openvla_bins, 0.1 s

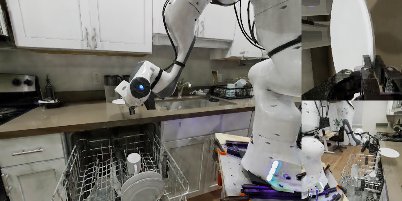R -122 25 755, -25 21 95, 12 98 -18, 6. Camera 299, 0 -97 -22

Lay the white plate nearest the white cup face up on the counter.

126 130 134 128 128 128 0
